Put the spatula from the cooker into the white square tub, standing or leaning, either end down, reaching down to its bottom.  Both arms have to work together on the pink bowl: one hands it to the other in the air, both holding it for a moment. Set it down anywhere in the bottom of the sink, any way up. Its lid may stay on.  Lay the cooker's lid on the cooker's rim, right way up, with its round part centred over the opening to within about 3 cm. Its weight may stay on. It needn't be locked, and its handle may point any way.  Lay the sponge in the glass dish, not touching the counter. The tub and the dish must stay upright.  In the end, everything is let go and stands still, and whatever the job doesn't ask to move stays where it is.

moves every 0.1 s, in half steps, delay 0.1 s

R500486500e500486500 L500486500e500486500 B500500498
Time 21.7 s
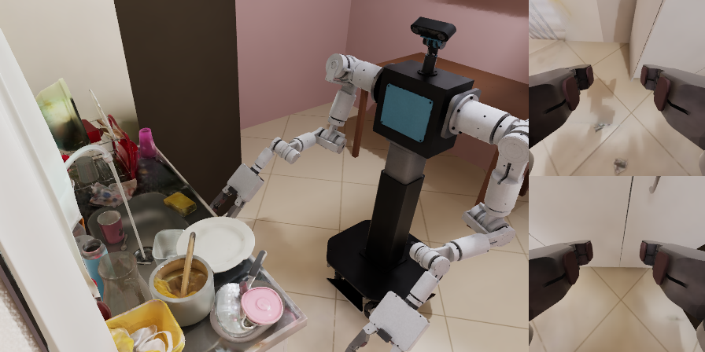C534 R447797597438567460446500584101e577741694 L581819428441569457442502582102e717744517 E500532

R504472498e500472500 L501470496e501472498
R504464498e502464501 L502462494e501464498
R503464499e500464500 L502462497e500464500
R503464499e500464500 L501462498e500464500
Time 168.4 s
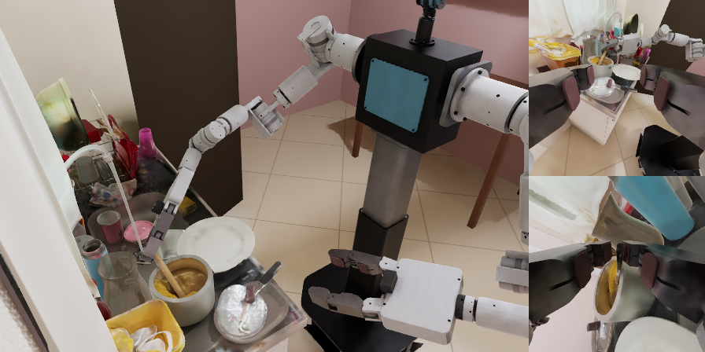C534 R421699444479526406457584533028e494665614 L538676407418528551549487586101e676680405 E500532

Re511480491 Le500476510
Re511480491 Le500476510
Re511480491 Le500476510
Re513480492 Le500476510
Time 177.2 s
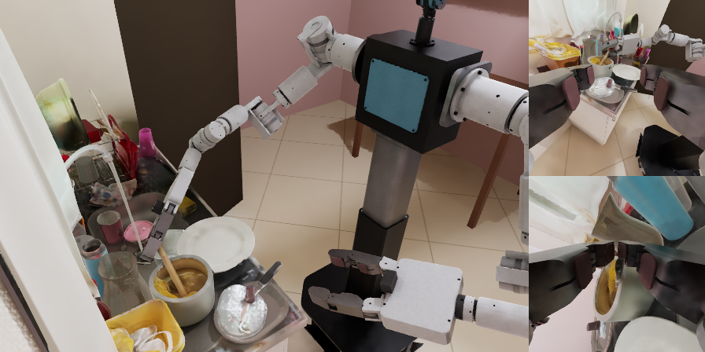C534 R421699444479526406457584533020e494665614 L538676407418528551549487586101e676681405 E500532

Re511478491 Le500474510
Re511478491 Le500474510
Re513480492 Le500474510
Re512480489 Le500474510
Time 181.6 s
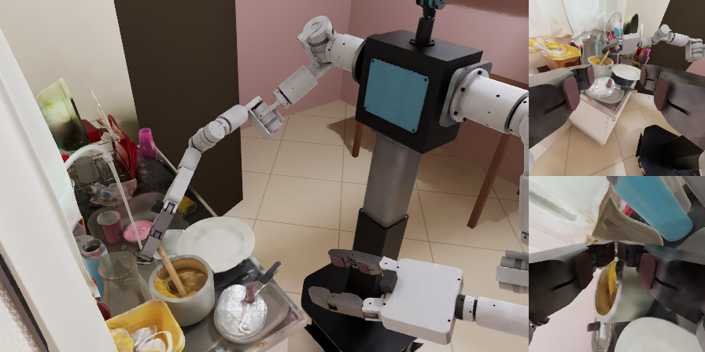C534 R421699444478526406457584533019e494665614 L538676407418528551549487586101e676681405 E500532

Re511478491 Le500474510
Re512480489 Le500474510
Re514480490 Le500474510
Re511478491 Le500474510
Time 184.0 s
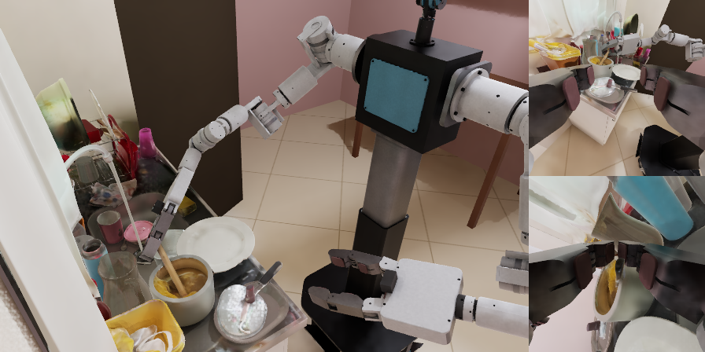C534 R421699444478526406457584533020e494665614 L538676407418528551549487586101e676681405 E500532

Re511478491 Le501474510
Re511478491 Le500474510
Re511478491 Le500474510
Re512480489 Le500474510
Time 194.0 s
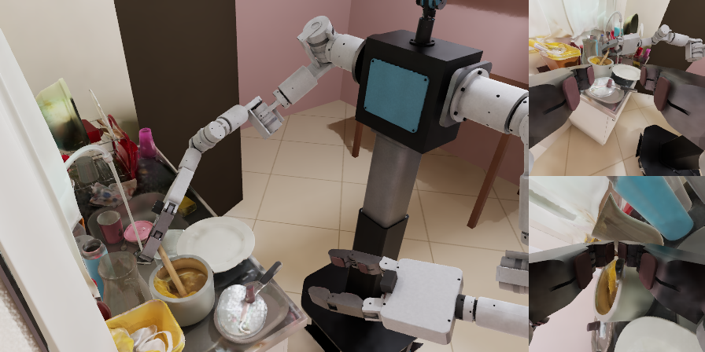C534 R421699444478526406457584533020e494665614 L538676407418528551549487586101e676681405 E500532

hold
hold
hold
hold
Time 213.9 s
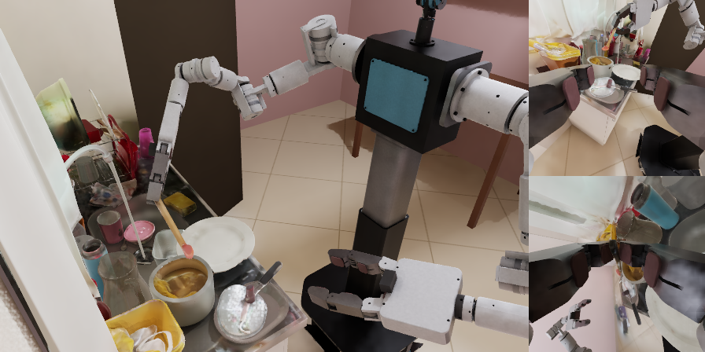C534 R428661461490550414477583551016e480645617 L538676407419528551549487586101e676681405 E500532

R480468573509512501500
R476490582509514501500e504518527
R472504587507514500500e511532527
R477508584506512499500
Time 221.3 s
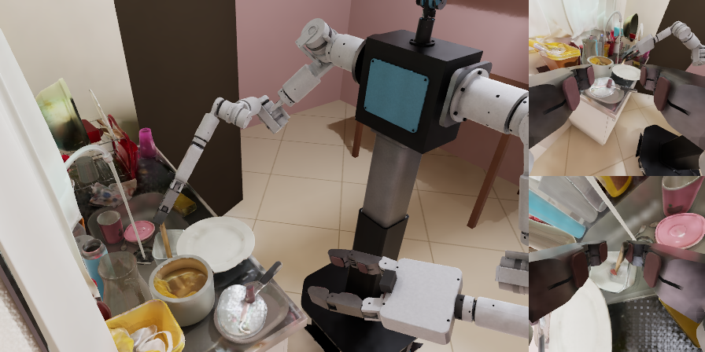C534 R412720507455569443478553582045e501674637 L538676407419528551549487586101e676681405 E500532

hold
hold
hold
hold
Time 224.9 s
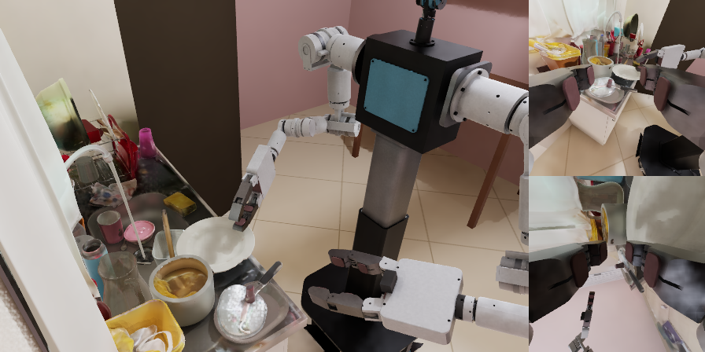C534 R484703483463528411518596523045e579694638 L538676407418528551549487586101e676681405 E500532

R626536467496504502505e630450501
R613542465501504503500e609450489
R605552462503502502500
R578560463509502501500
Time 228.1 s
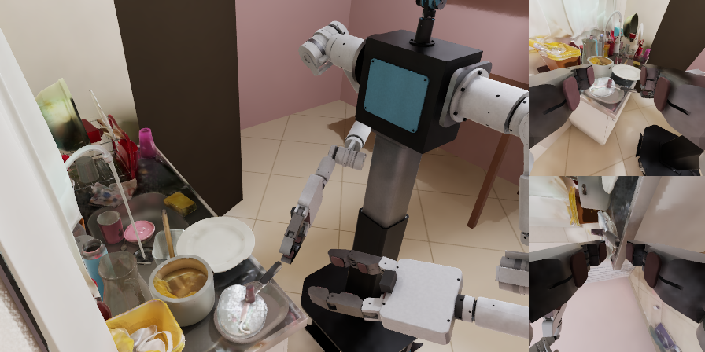C534 R520724468458533415515594530048e616678627 L538676407419528551549487586101e676681405 E500532

hold
hold
hold
hold
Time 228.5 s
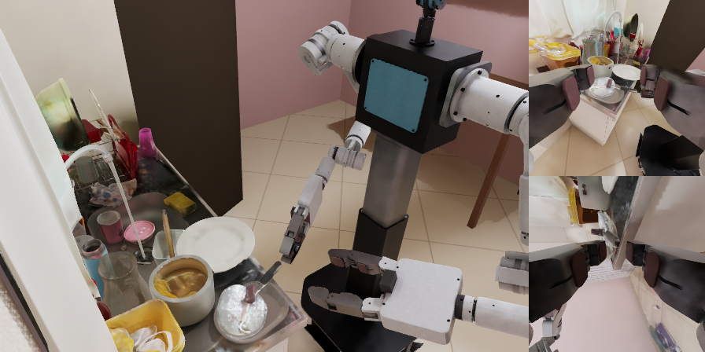C534 R520724468458533415515594530049e616678627 L538676407419528551549487586101e676681405 E500532

hold
hold
hold
hold
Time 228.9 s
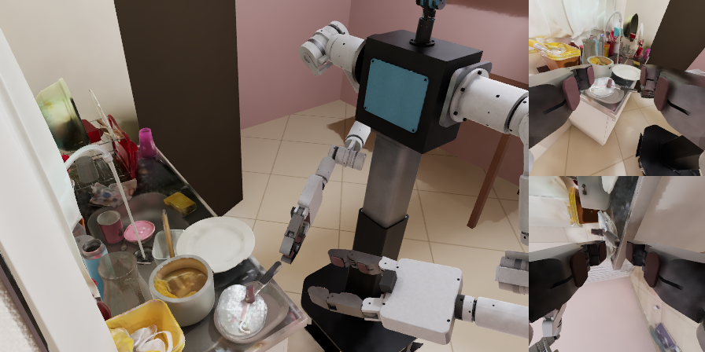C534 R520724468458533415515594530048e616678627 L538676407419528551549487586101e676681405 E500532

hold
hold
hold
hold
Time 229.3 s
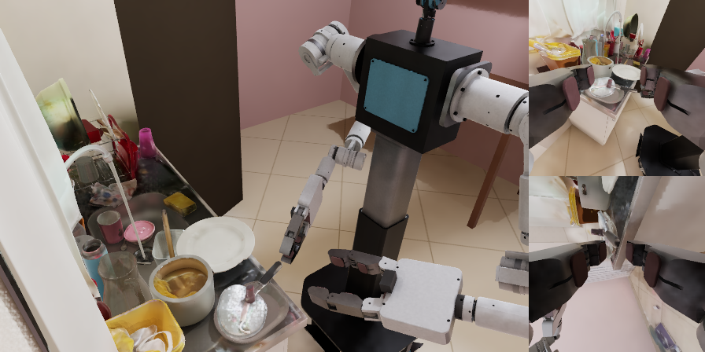C534 R520724468458533415515594530049e616678627 L538676407419528551549487586101e676681405 E500532

hold
hold
hold
hold
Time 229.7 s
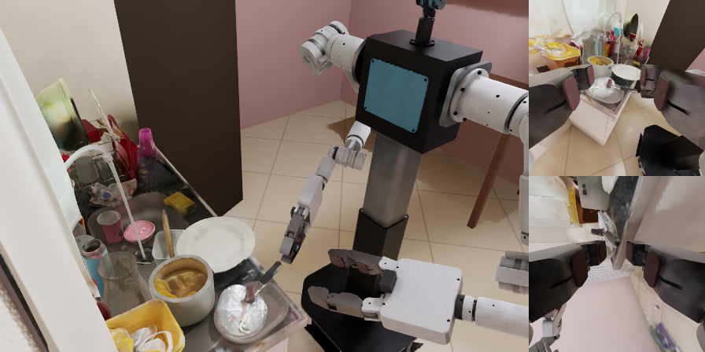C534 R520724468458533415515594530048e616678627 L538676407419528551549487586101e676681405 E500532

hold
hold
hold
hold
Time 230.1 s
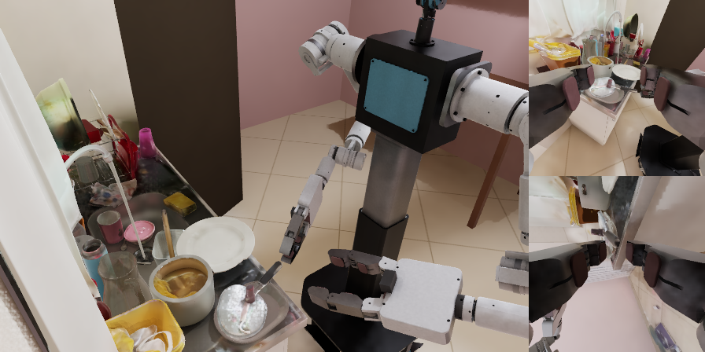C534 R520724468458533415515594530049e616678627 L538676407419528551549487586101e676681405 E500532

hold
hold
hold
hold
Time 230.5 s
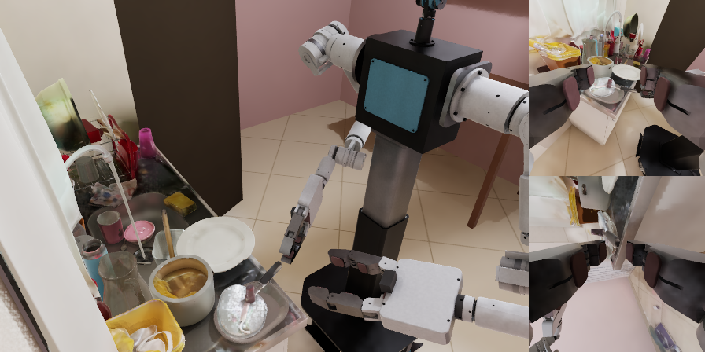C534 R520724468458533415515594530048e616678627 L538676407419528551549487586101e676681405 E500532

hold
hold
hold
hold
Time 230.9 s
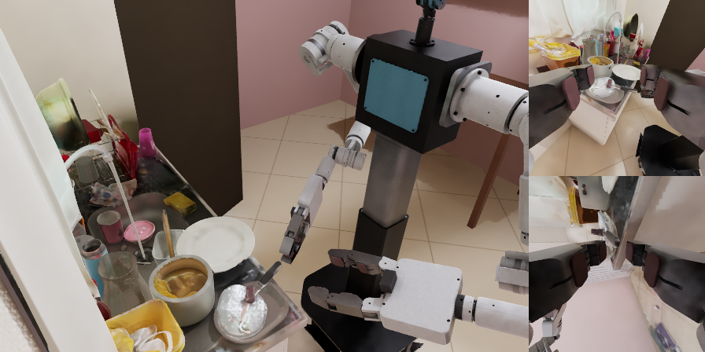C534 R520724468458533415515594530049e616678627 L538676407419528551549487586101e676681405 E500532

hold
hold
hold
hold
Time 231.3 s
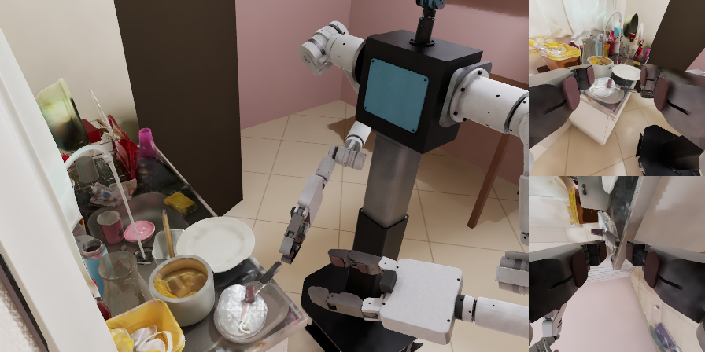C534 R520724468458533415515594530048e616678627 L538676407419528551549487586101e676681405 E500532

hold
hold
hold
hold
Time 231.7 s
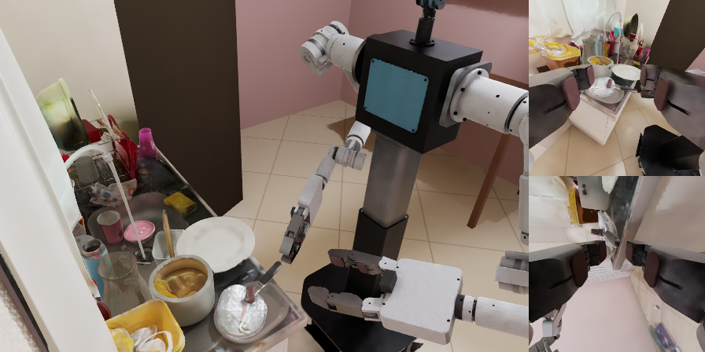C534 R520724468458533415515594530049e616678627 L538676407419528551549487586101e676681405 E500532

hold
hold
hold
hold
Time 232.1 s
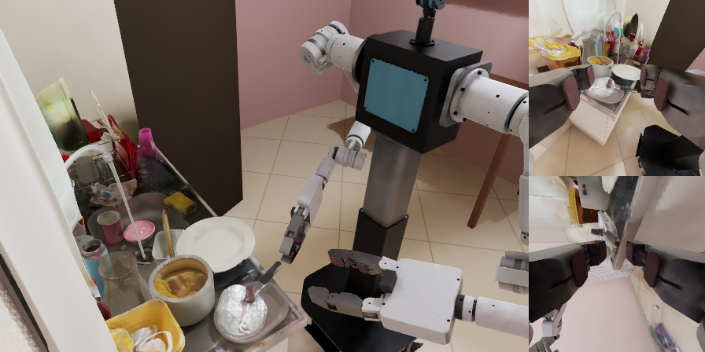C534 R520724468458533415515594530048e616678627 L538676407419528551549487586101e676681405 E500532

hold
hold
hold
hold
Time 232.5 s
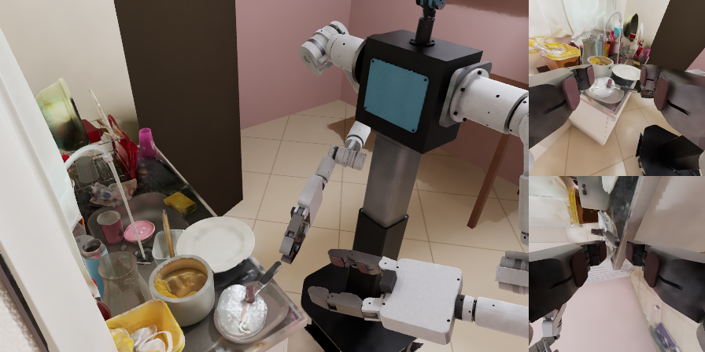C534 R520724468458533415515594530049e616678627 L538676407419528551549487586101e676681405 E500532

hold
hold
hold
hold
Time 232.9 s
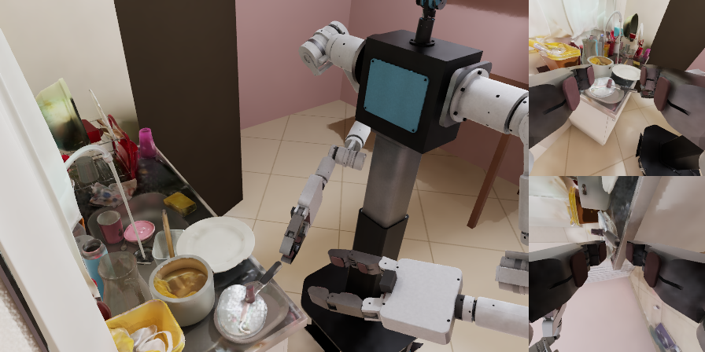C534 R520724468458533415515594530048e616678627 L538676407419528551549487586101e676681405 E500532

hold
hold
hold
hold
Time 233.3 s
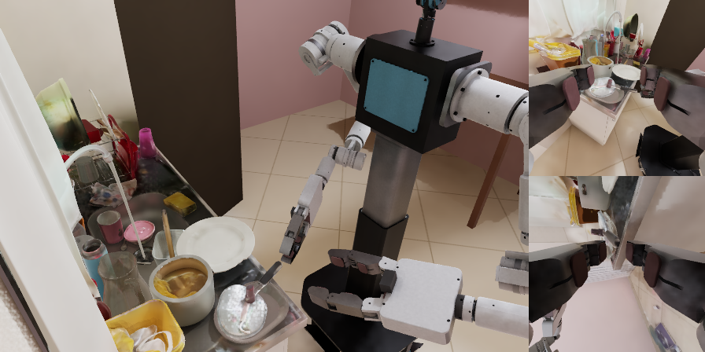C534 R520724468458533415515594530049e616678627 L538676407419528551549487586101e676681405 E500532

hold
hold
hold
hold
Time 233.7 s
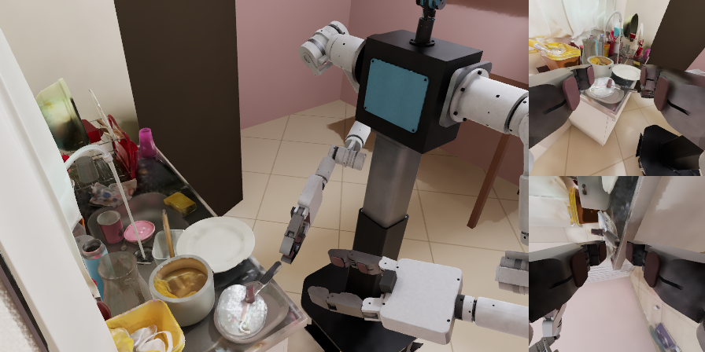C534 R520724468458533415515594530048e616678627 L538676407419528551549487586101e676681405 E500532

hold
hold
hold
hold
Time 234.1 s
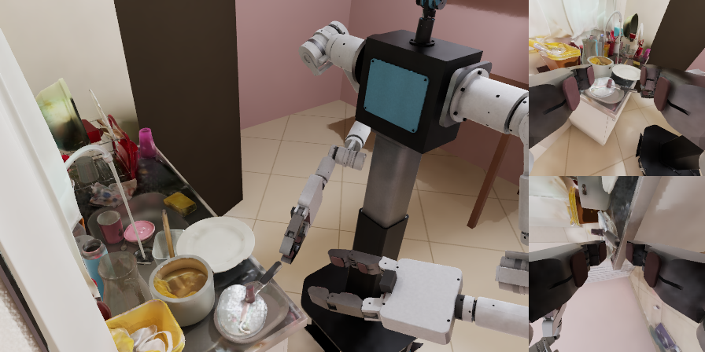C534 R520724468458533415515594530049e616678627 L538676407419528551549487586101e676681405 E500532

hold
hold
hold
hold
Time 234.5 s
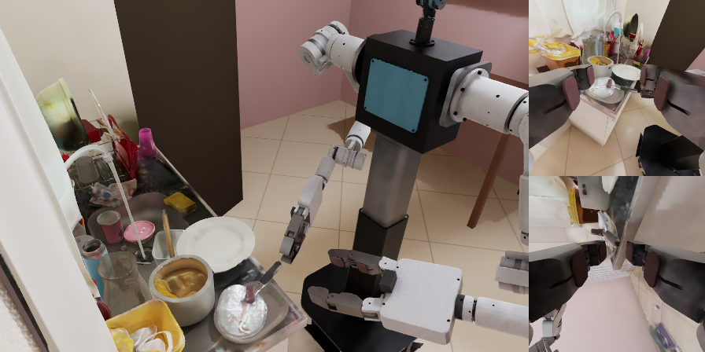C534 R520724468458533415515594530048e616678627 L538676407419528551549487586101e676681405 E500532

hold
hold
R491504484503500499500
R482508469506500499500
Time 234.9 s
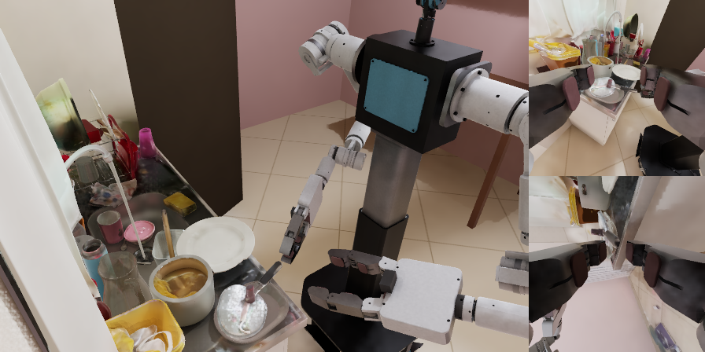C534 R519724468458534416515594530049e615679626 L537676407419528551549487586101e676681405 E500532

R474504461
R472498459503500499500
R470498458e440534474
R471494457503500499500e435532475
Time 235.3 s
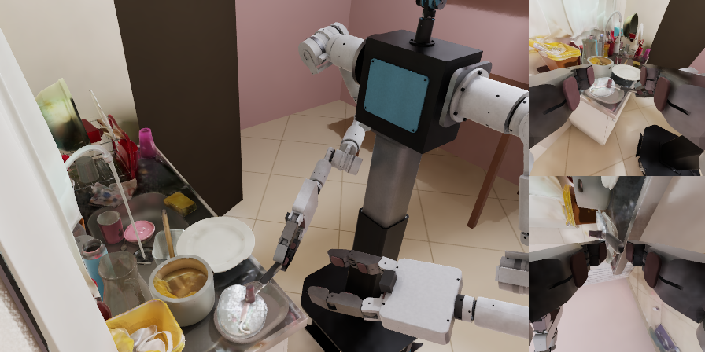C534 R514724460458537417516593533048e606684621 L537676407419528551549487586101e675681405 E500532

R470498458
R470494456
R473498461501500498500e439522476
R476498467e432524483
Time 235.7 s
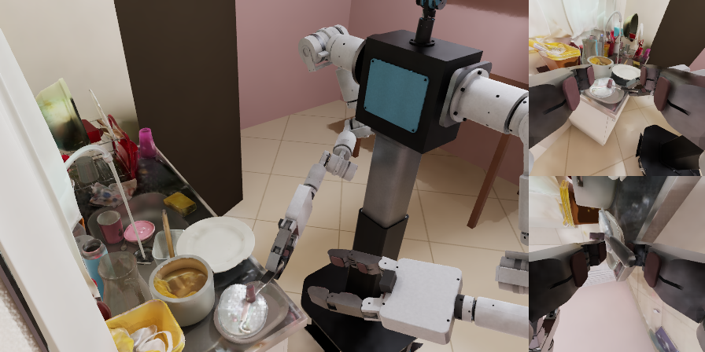C534 R508724452459538417517592534049e595689615 L537676408419528551549487586101e675681405 E500532

R483496482502498504477
R494498494501498503479
hold
hold
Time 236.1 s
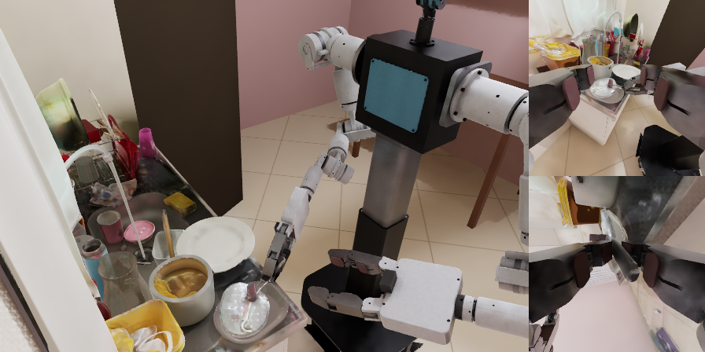C534 R506724448459539417517592535025e588691613 L538676407419528551549487586101e676681405 E500532

hold
hold
hold
hold
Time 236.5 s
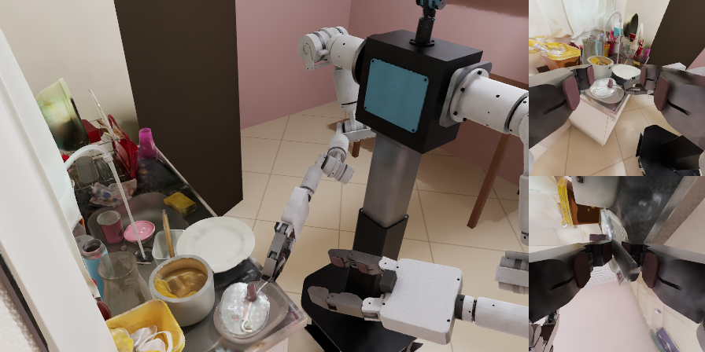C534 R506724448459539417517592535024e588691613 L538676407419528551549487586101e676681405 E500532

hold
hold
hold
hold
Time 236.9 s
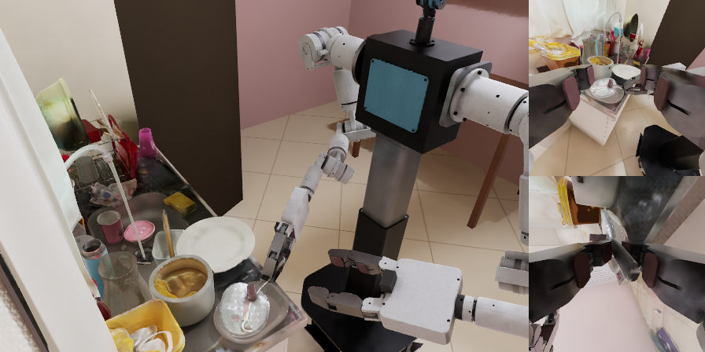C534 R506724448459539417516592535025e588691613 L538676407419528551549487586101e676681405 E500532

hold
hold
hold
hold
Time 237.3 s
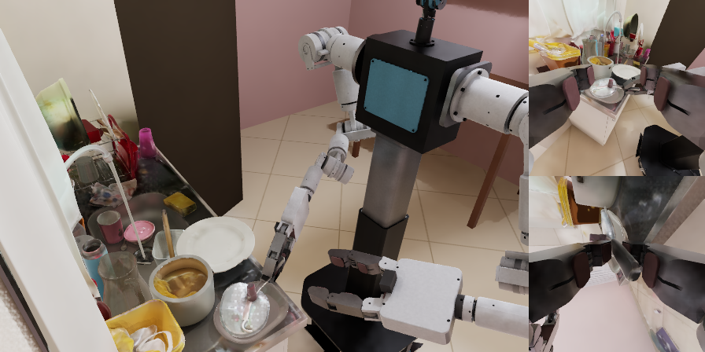C534 R506724448459539417516592535026e588691613 L538676407419528551549487586101e676681405 E500532

hold
hold
hold
hold
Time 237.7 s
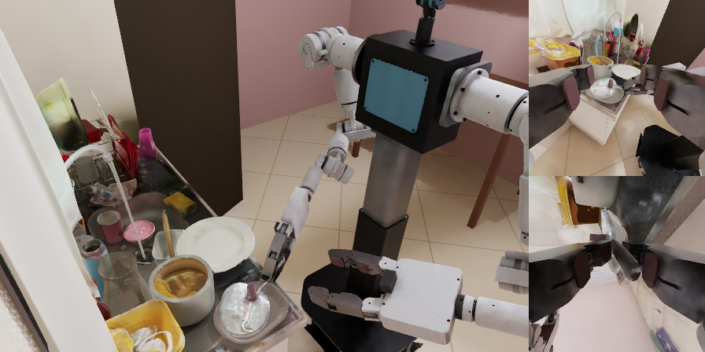C534 R506724448459539417516592535027e587691613 L538676407419528551549487586101e676681405 E500532

hold
hold
hold
hold
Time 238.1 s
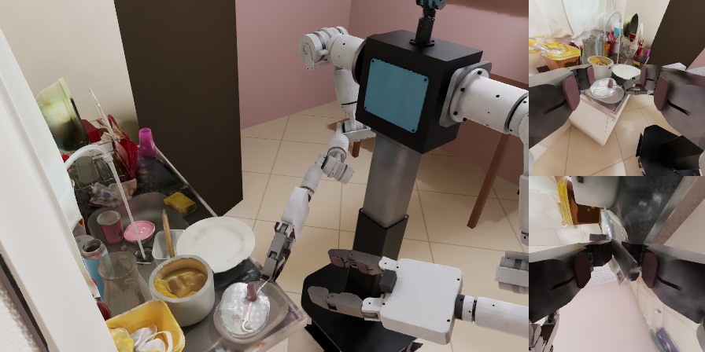C534 R506724448459539417516592535025e587691613 L538676407419528551549487586101e676681405 E500532

hold
hold
hold
hold
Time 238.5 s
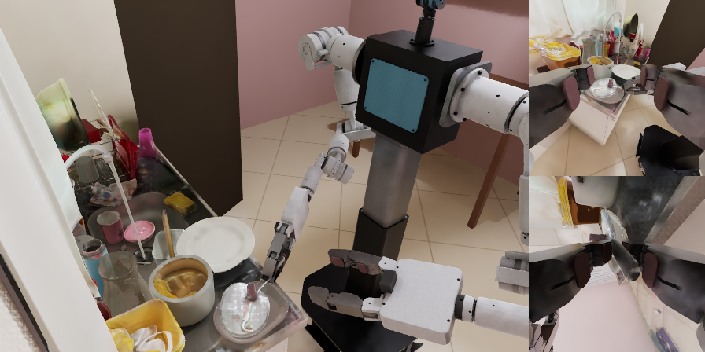C534 R506724448459539417516592535025e587691613 L538676407419528551549487586101e676681405 E500532

hold
hold
hold
hold
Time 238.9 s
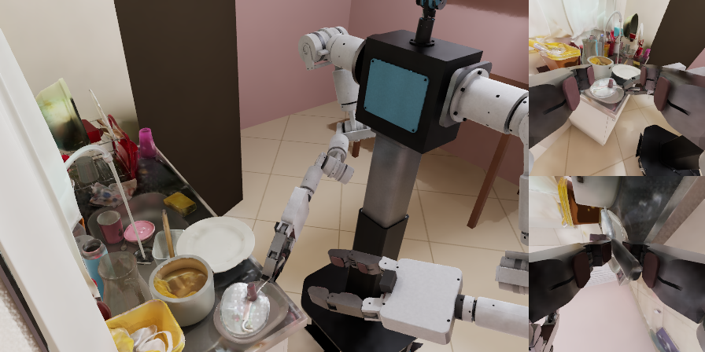C534 R506724448459539417516592535027e587691613 L538676407419528551549487586101e676681405 E500532

hold
hold
hold
hold
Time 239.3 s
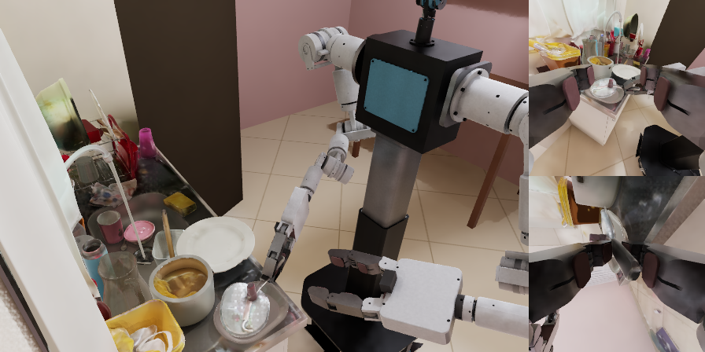C534 R506724448459539417516592535027e587691613 L538676407419528551549487586101e676681405 E500532

hold
hold
hold
hold
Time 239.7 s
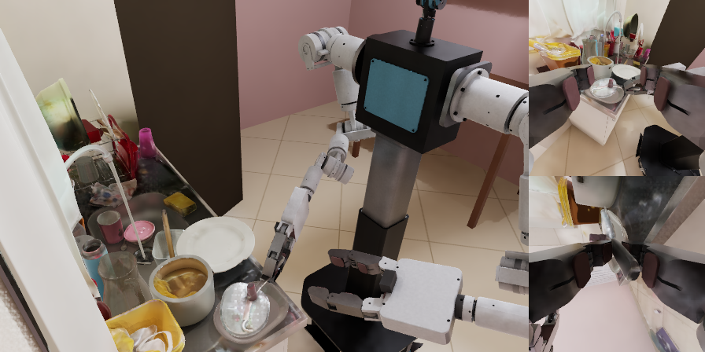C534 R506724448459539417516592535025e587691613 L538676407419528551549487586101e676681405 E500532

hold
hold
R500502500501500498491
R500502500500500500492
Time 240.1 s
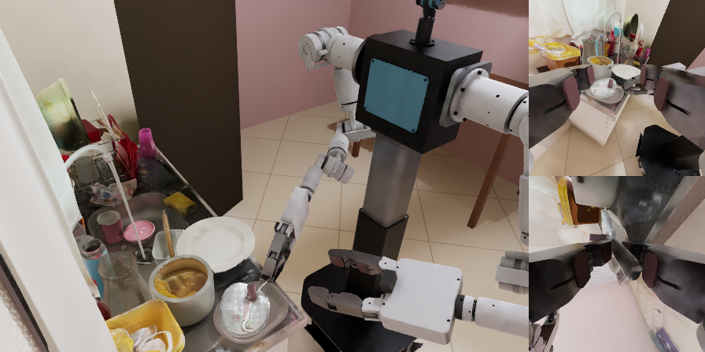C534 R506724448459539417517592535023e587691613 L538676407419528551549487586101e676681405 E500532

Re507498497
hold
R500500500
R500500500500500500500
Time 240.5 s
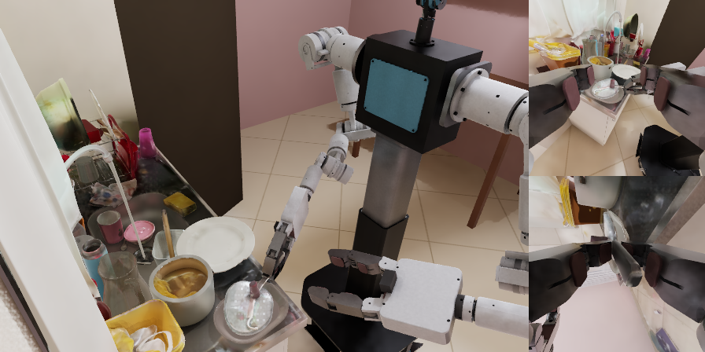C534 R506723448459538417516592535018e587691613 L538676407419528551549487586101e676681405 E500532

R500502500499500502506
hold
R502504501
hold
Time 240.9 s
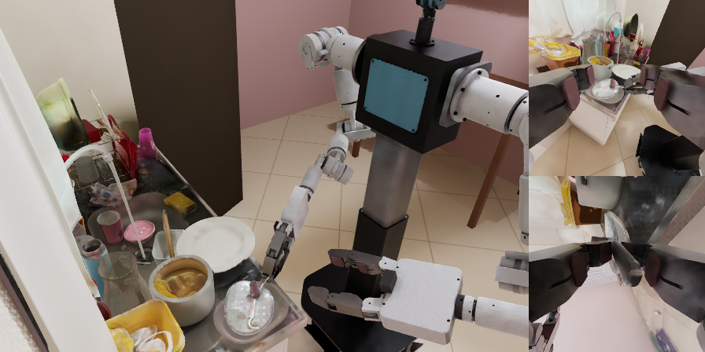C534 R505723448459538417515593535018e587691614 L538676407419528551549487586101e676681405 E500532

hold
hold
hold
hold
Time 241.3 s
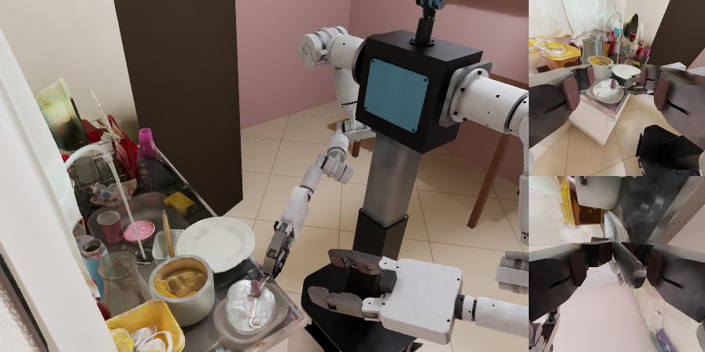C534 R505723448459538417515593535017e588691614 L538676407419528551549487586101e676681405 E500532

hold
hold
hold
hold
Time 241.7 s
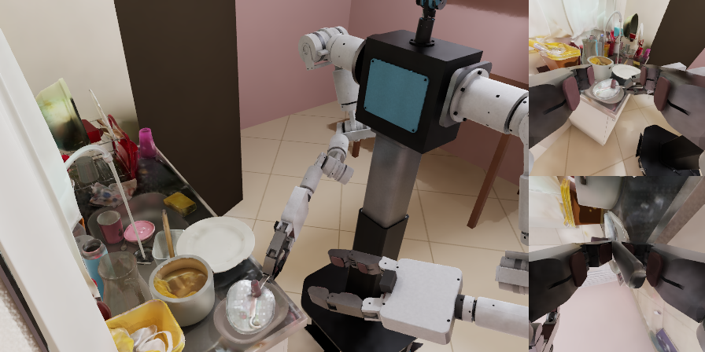C534 R505723448459538417515593535017e588691614 L538676407419528551549487586101e676681405 E500532

hold
hold
R503478499493506500500
R506458499487512501500
R511452498483514500500e529492507
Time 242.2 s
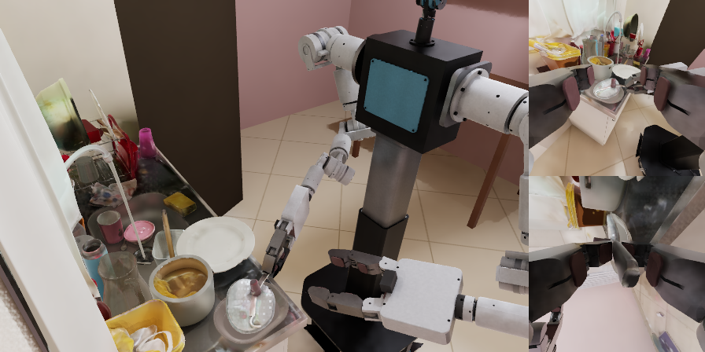C534 R505720448456534417516594531017e591690613 L538676407418528551549487586101e676681405 E500532

R512448496482514502500e508500513
R511438495483514503500
R508430496482514502500
R506420494482514502500e474510499
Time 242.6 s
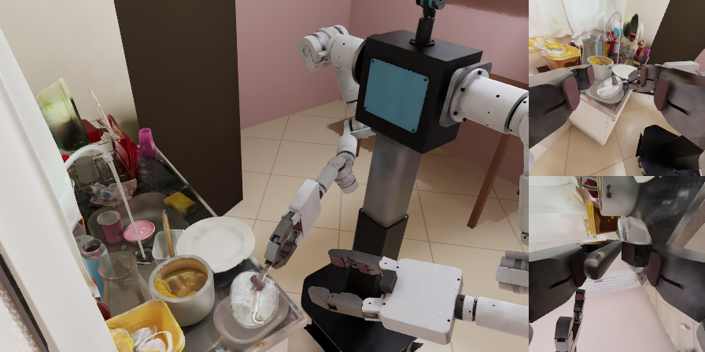C534 R507707448447523419518597516017e595689614 L538676407418528551549487586101e676681405 E500532

R506418494483514503500e458516494
R501408491482514502500
R493410493480516501500
R461432500477514502500e426518481
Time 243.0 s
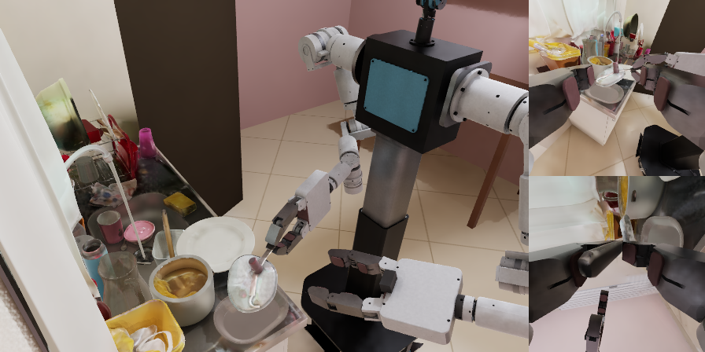C534 R507690447437512423519598500017e589690612 L538676407419528551549487586101e676681405 E500532

R433456506479510503500e390528491
R415480513486506507500
R411502515489504505500
R407510517491504503500
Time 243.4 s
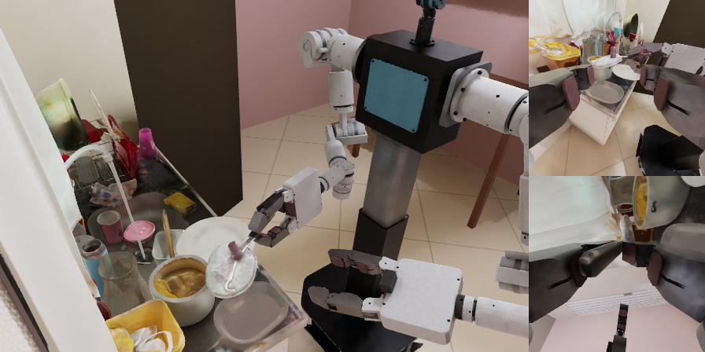C534 R493682449432501427517597485017e573694610 L538676407419528551549487586101e676681405 E500532

R404512517491504503500e390508513
R405512516489502505500e387502511
R411508515489502505500
R428508514493504503500
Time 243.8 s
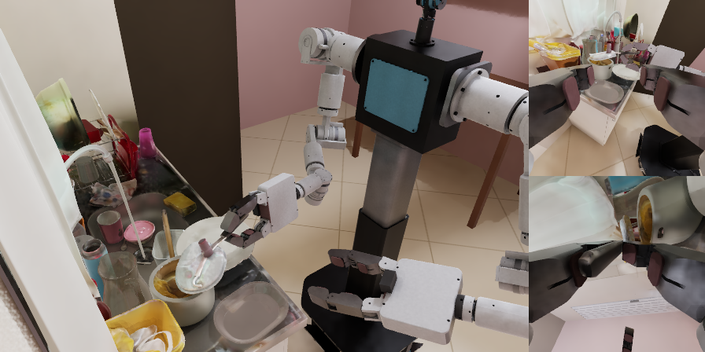C534 R471686453430493429515596476017e553695613 L538676407419528551549487586101e676681405 E500532

R448504509496502502500
R475502505e467496502
R492500502e480498501
hold
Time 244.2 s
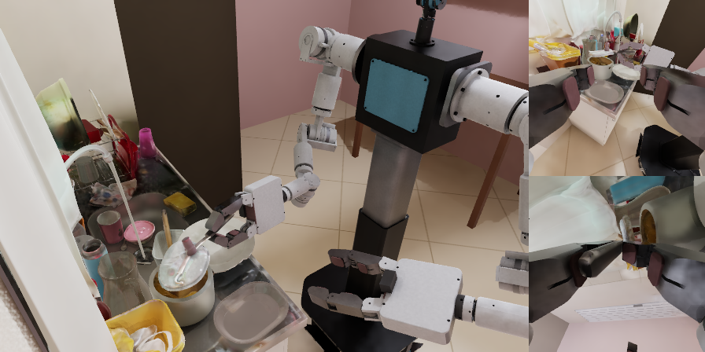C534 R465686454429492430514595474017e546694613 L538676407419528551549487586101e676681405 E500532

hold
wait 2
R494518501
R492534502
R489542502
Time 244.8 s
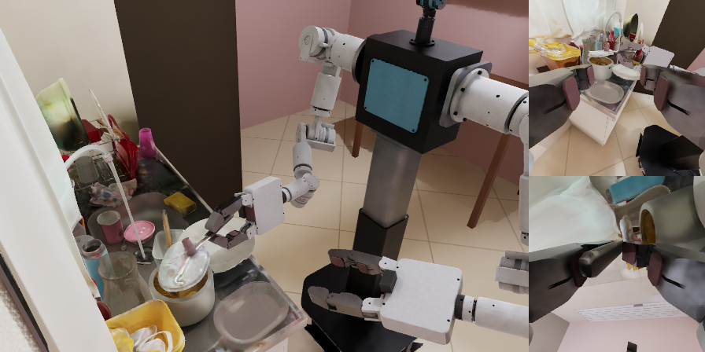C534 R464689454429491430515595473017e545694613 L538676407419528551549487586101e676681405 E500532

R489542502501500498500
R493536503503500495500
R497532501506500492500
R497530501507500490500
